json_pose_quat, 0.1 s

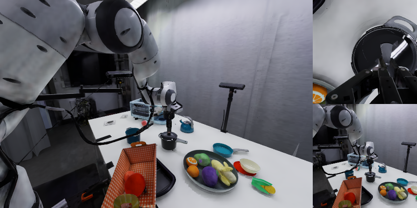R 634 178 108, 1 0 -100, 65 76 0, 12. Camera 166 -324 497, 57 78 -26, 80 -60 -3
{"arm": {"position": [0.634, 0.178, 0.108], "rotation": [0.003, 0.348, 0.937, 0.000], "gripper": 0.012}}

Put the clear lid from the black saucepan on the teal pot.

{"arm": {"position": [0.627, 0.178, 0.140], "rotation": [-0.001, 0.350, 0.937, 0.001], "gripper": 0.001}}
